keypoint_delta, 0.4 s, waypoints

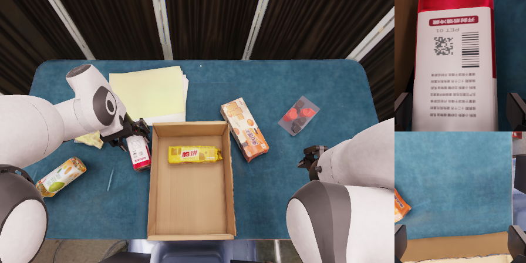R 254 565 64, 1 100 -2, -7 -2 -100, 85. L -209 833 240, 28 90 -34, -93 17 -32, 77. Camera 876, 1 94 33, 100 -1 0

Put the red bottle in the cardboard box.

L500501500530495511471505489
